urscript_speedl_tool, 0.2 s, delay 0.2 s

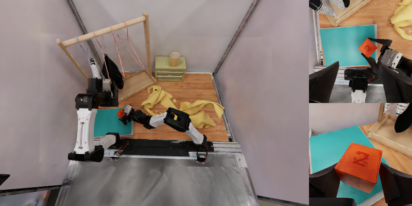R -253 850 403, -92 10 38, 38 -1 93, 76. L -282 655 393, 1 80 60, 100 0 -3, 87. Camera 954, -1 86 51, 100 1 0

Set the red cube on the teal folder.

speedl(in_tool([-0.035, -0.047, 0.054, 0.05, -0.03, 0.00]), a=5) # right
rq_move(150) # right
speedl(in_tool([0.000, 0.000, 0.000, 0.00, 0.00, 0.00]), a=5) # left
rq_move(0) # left
